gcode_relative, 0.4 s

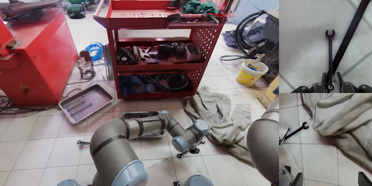R 223 -717 271, 0 38 -93, 0 -93 -38, 88. L 235 -337 43, 0 1 -100, -62 -79 0, 21. Camera -106 -15 959, 69 -3 -73, -3 -100 1

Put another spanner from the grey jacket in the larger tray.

T2 G91 G1 X5.3 Y-4.6 Z-5.1 A0.0 B0.0 C-0.5 S20.1
